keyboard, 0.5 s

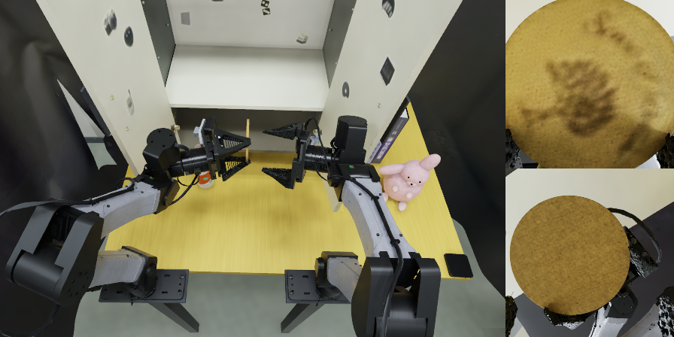R 50 582 423, -95 15 27, -2 84 -54, 93. L -4 587 424, 97 -1 22, 1 -99 -10, 89. Camera 1033, 2 84 54, 100 -2 0

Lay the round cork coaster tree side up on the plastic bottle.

R> d1 r1 w2 i6 e4 l14 L> a10 f34 w16 k1 q3 j8 x5
